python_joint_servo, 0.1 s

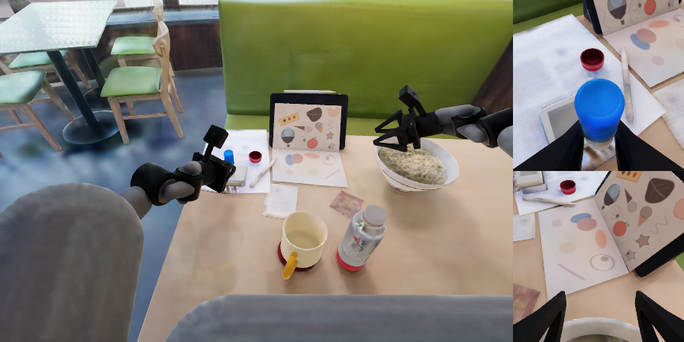R joints -32 47 -21 -69 25 1 -70, 613 -272 139, 32 77 -56, 92 -38 0, 57. L joints 1 51 -15 -128 40 35 -3, 537 134 89, 70 -47 -54, -55 -84 2, 25. Torso joints 579. Base. Camera 64 60 565, 70 0 -72, 0 -100 0
right.servo_j([-0.563, 0.827, -0.371, -1.210, 0.444, 0.014, -1.222])
right.gripper.move(0.057)
left.servo_j([0.024, 0.895, -0.266, -2.236, 0.699, 0.617, -0.048])
left.gripper.move(0.025)
torso.move(0.579)
base.move(0.000, 0.000, 0.000)

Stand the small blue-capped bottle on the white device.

right.gripper.move(0.058)
left.servo_j([-0.037, 0.826, -0.293, -2.122, 0.646, 0.610, -0.102])
left.gripper.move(0.000)
